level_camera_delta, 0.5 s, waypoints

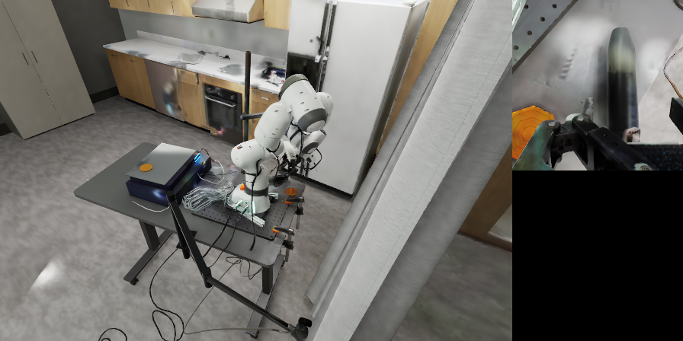R 155 960 1226, -53 85 9, -22 -24 95, 75. Camera 1027, 0 61 79, 100 0 0

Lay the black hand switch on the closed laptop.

R465556505499499499495
